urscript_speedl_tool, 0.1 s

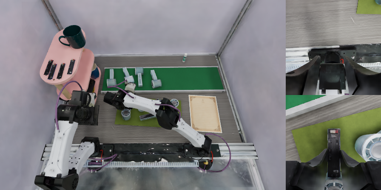R -99 903 459, 22 73 65, 95 -1 -32, 22. L -282 780 283, 2 94 34, 100 0 -5, 46. Camera 966, -2 87 49, 100 2 0

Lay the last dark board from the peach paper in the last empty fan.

speedl(in_tool([0.000, 0.000, 0.000, 0.00, 0.00, 0.00]), a=5) # right
rq_move(230) # right
speedl(in_tool([0.000, 0.000, 0.000, 0.00, 0.00, 0.00]), a=5) # left
rq_move(122) # left
